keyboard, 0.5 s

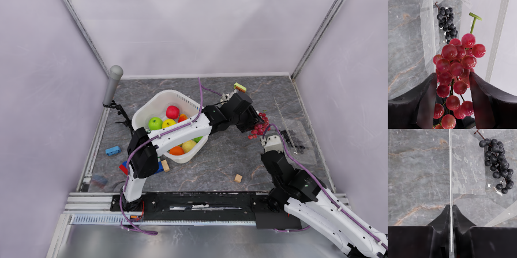R 308 730 281, 16 55 82, 92 -38 8, 2. L 234 635 386, 69 58 42, 61 -79 10, 39. Camera 853, -3 87 50, 100 3 0

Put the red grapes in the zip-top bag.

R> x2 L> d1 f2 s1 x39
